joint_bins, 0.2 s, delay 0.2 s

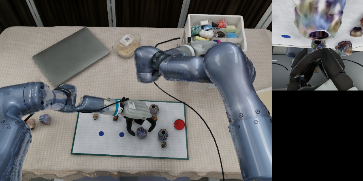R joints 98 -89 19 -63 57 94 -87, 476 -233 207, -6 -9 -99, 83 -56 0, 32, tips -16 96 114, -31 126 135, -30 80 81, -46 82 72, -61 84 62. L joints -79 -105 21 -47 107 56 -57, 297 -34 34, -74 -19 -64, 25 -97 0, 52, tips 24 92 119, 42 137 132, 35 83 75, 52 79 71, 66 78 58. Camera 9 -4 871, 49 -1 -87, 0 -100 1

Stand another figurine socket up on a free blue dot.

128 128 128 128 128 128 128 97 128 128 128 128 128 128 128 128 128 128 128 128 128 128 128 129 125 129 133 129 129 126 103 128 128 128 128 127 128 128 128 128 128 128 128 128 128 128
